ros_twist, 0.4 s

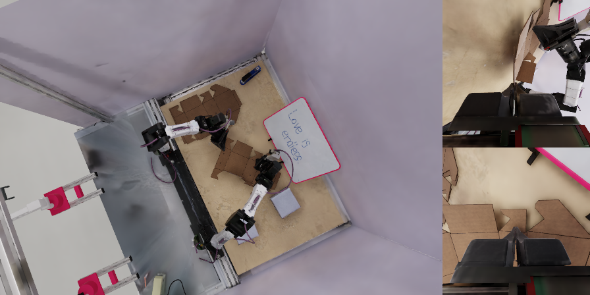R 459 -2 31, 28 61 -74, 61 -71 -36, 0. L 305 145 112, 30 -69 -66, 43 -52 74, 2. Camera 236 43 1490, 4 8 -100, 89 -45 0

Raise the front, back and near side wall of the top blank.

right_twist: {linear: {x: 0.000, y: 0.000, z: 0.001}, angular: {x: 0.01, y: 0.00, z: 0.00}}
right_gripper: {position: 0.000}
left_twist: {linear: {x: 0.067, y: -0.075, z: 0.091}, angular: {x: 0.08, y: 0.10, z: 0.01}}
left_gripper: {position: 0.000}
